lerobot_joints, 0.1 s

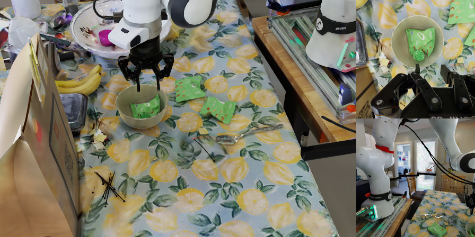R joints 1 23 2 -125 -1 148 -75, 554 33 152, -2 1 -100, -98 22 2, 46. Camera 762 1011 998, -20 -69 -70, -96 28 0
{"j1.pos": 0.6, "j2.pos": 23.2, "j3.pos": 2.4, "j4.pos": -125.0, "j5.pos": -0.8, "j6.pos": 147.9, "j7.pos": -75.1, "grip.pos": 53}

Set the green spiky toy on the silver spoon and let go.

{"j1.pos": -0.3, "j2.pos": 26.8, "j3.pos": 2.9, "j4.pos": -122.9, "j5.pos": -2.2, "j6.pos": 150.1, "j7.pos": -79.6, "grip.pos": 53}
